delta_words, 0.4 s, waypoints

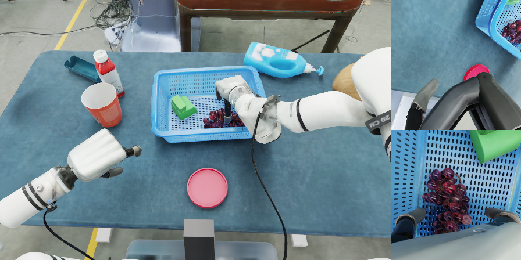R 73 641 510, -18 98 -2, -17 -1 98, 87, tips -1 72 142, -10 147 156, -15 77 85, -31 80 76, -49 80 72. L -180 559 286, 40 89 23, 76 -46 45, 51, tips 5 86 129, 21 130 142, 24 82 99, 35 81 74, 51 81 66. Camera 703, -2 83 56, 100 3 0

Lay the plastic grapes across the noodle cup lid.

R down 35 near 3 tipaway 0 close 5t500500500i500500500 L right 0 tipaway 0 open 7t500501499i500499500
